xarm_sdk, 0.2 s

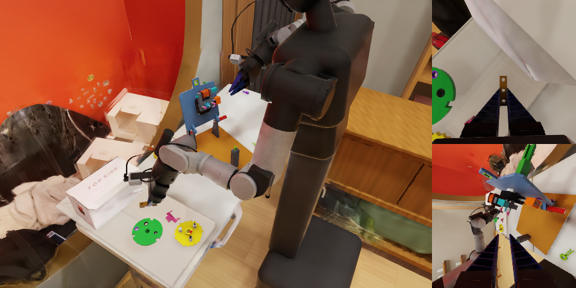R 314 -60 272, 34 80 -50, -1 -53 -85, 25. L 390 403 23, 37 33 -87, 67 -74 0, 16. Camera -172 843 942, 38 -62 -68, -85 -53 0
right.set_servo_cartesian([313.9, -59.7, 271.9, -120.3, -10.1, -17.4])
right.set_gripper_position(208)
left.set_servo_cartesian([390.2, 403.4, 23.2, 179.7, -29.7, 42.0])
left.set_gripper_position(129)

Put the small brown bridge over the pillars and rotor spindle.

right.set_servo_cartesian([314.1, -59.8, 272.0, -120.3, -10.1, -17.4])
right.set_gripper_position(214)
left.set_servo_cartesian([390.2, 388.8, 54.8, 182.0, -34.8, 35.3])
left.set_gripper_position(0)
